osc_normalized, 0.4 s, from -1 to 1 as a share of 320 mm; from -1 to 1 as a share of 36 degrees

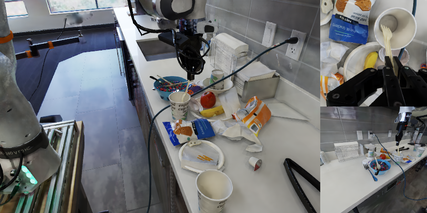R 564 162 201, 2 0 -100, -29 96 -1, 9. Camera 300 -542 560, 16 82 -55, 97 -22 -5

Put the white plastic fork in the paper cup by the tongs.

[-0.022, 0.001, 0.155, 0.000, 0.000, 0.000, 1.00]
